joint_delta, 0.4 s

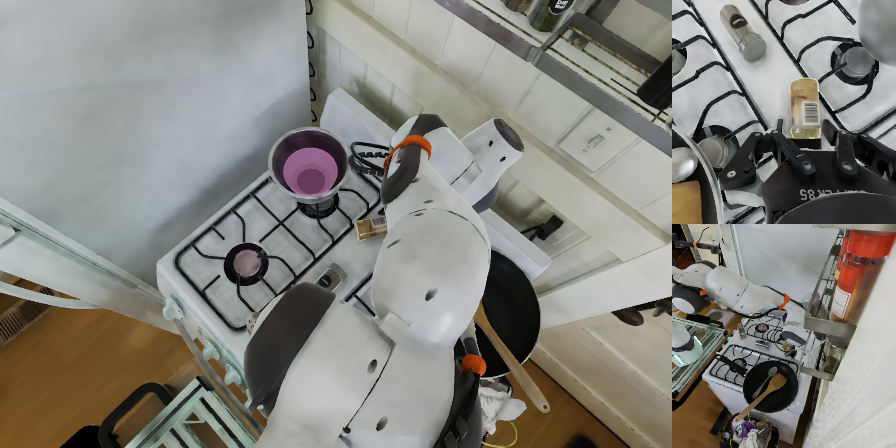R joints 4 46 9 -86 13 109 38, 589 194 26, -40 25 -88, 56 83 -1, 62. Camera 258 48 879, 28 25 -93, 70 -72 1

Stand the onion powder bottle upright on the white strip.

R501503498500499519494459
